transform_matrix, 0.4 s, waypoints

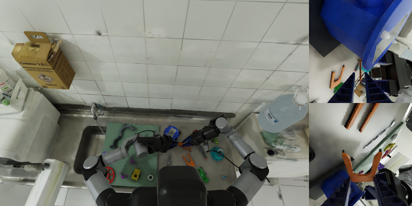R 349 -129 73, -26 78 -57, -72 23 65, 43. L 350 -87 82, 20 -79 -58, 55 -40 74, 20. Camera 58 50 1170, 48 0 -88, -2 -100 -1
right matrix: -0.640 -0.723 -0.261 0.349 -0.582 0.234 0.779 -0.129 -0.502 0.651 -0.570 0.073; gripper: 0.043
left matrix: 0.813 0.546 0.203 0.350 0.466 -0.400 -0.789 -0.087 -0.350 0.736 -0.580 0.082; gripper: 0.020

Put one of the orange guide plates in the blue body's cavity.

right matrix: -0.641 -0.722 -0.261 0.349 -0.581 0.234 0.779 -0.129 -0.501 0.651 -0.570 0.072; gripper: 0.000
left matrix: 0.815 0.543 0.203 0.353 0.465 -0.403 -0.788 -0.099 -0.346 0.736 -0.581 0.074
